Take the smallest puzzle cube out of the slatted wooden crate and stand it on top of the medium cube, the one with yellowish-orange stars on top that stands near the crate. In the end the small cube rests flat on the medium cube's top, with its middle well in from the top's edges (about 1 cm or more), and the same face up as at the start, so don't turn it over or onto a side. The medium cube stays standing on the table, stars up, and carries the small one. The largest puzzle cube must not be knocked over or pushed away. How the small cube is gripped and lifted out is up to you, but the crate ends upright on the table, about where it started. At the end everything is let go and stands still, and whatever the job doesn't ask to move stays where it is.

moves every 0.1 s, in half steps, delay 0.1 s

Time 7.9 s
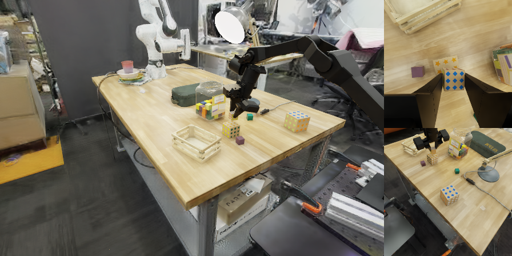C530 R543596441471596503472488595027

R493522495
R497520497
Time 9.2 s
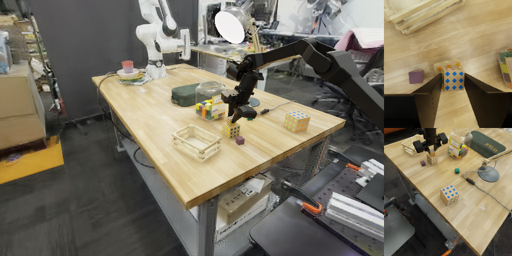C530 R542601440471596504472488595040

R500496502500500500509
R504488499
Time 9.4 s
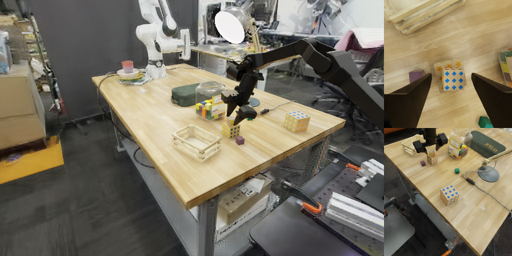C530 R542601440471596504472488595061

R508478498
R517456494
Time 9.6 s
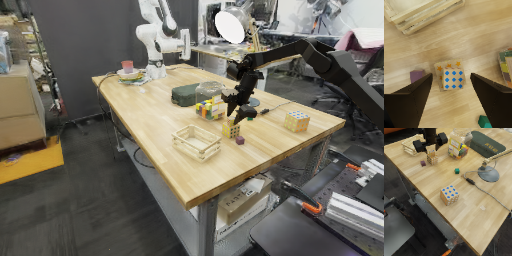C530 R542600439471596503472488595059

R523438491
R527420482
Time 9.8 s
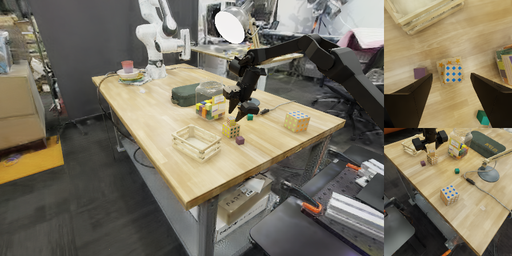C530 R544595439471596503472488595059

R531416475
R525436474
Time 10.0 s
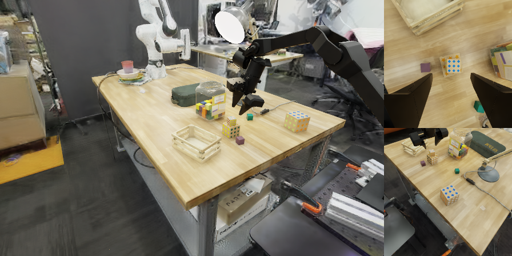C530 R547587437471596504472488595059

R518460480
R508482490
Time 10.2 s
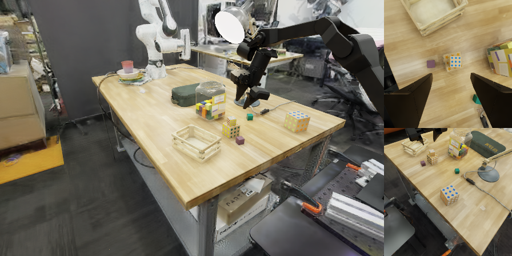C530 R549580435471596504472488595059

R503494495
hold
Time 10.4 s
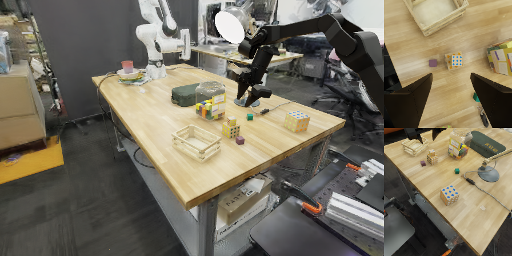C530 R550579434471596504472488595059

hold
hold
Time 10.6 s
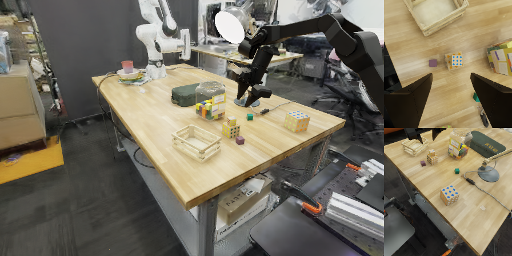C530 R550579434471596504472488595059

hold
hold
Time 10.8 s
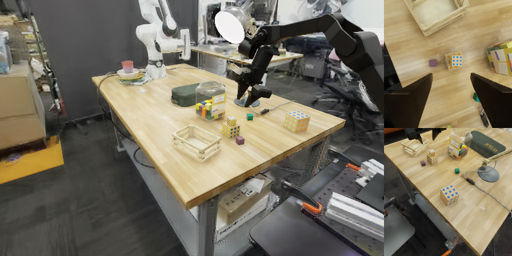C530 R550579434471596503472488595059

hold
hold
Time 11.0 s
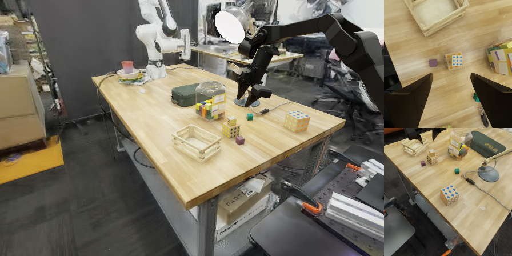C530 R550579434471596503472488595059

hold
hold
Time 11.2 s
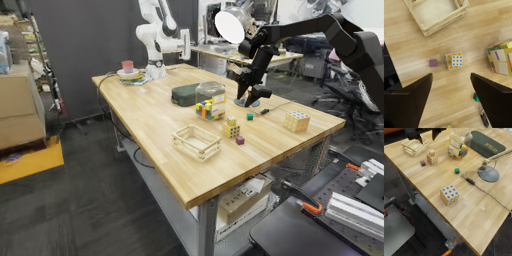C530 R550579434471596503472488595059

hold
hold
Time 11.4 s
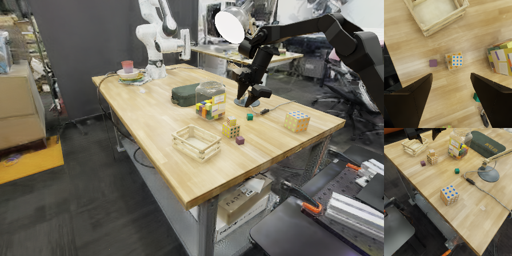C530 R550579434471596503472488595059

hold
hold
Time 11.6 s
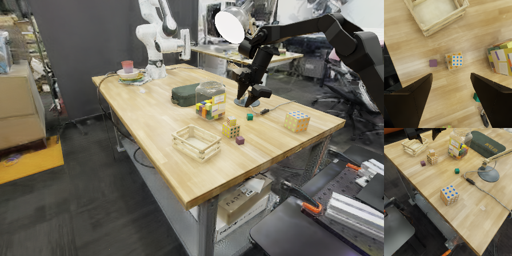C530 R550579434471596503472488595059

done
